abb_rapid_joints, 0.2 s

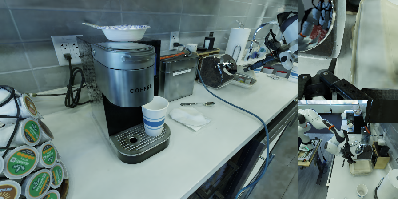R joints -32 33 1 -95 77 150 76, 716 -364 118, 77 11 -63, 15 -99 0, 89. Camera 334 633 387, 72 -50 -49, -56 -83 1
MoveAbsJ [-31.6,32.9,0.6,-95.4,77.3,150.4,75.9], vmax, fine, tool0;
g_MoveTo 88.6;

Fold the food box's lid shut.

MoveAbsJ [-29.5,31.9,-0.2,-99.7,74.7,152.3,77.6], vmax, fine, tool0;
